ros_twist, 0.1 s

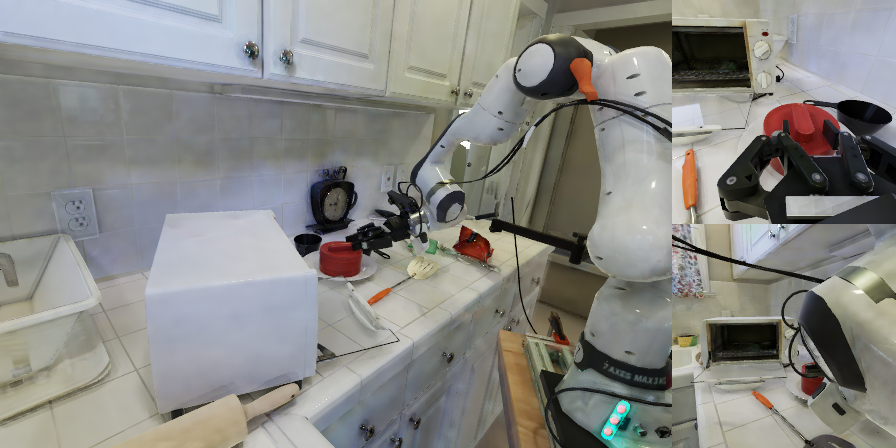R 553 -224 83, 78 57 -26, 59 -81 0, 50. Camera 315 636 417, 30 -90 -30, -94 -34 6

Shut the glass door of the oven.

twist: {linear: {x: -0.117, y: -0.088, z: 0.120}, angular: {x: 0.00, y: 0.00, z: 0.00}}
gripper: {position: 0.010}
